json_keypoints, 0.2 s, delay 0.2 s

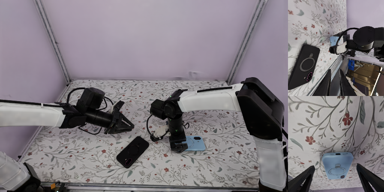R 226 -130 36, 4 -17 -98, 100 6 3, 94. L 215 72 146, 6 -87 -48, -13 -49 86, 22. Camera -178 3 643, 76 2 -64, 2 -100 -1
{"right": {"points": [221.9, -109.6, 153.8, 169.7, -133.9, 34.1, 283.2, -126.7, 37.2]}, "left": {"points": [207.7, 176.8, 203.7, 212.3, 61.8, 163.9, 217.7, 82.0, 127.9]}}

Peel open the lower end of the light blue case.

{"right": {"points": [226.5, -101.6, 150.3, 174.1, -122.9, 30.0, 288.4, -118.0, 33.9]}, "left": {"points": [207.7, 176.8, 203.7, 212.3, 61.9, 163.8, 217.7, 81.9, 128.1]}}
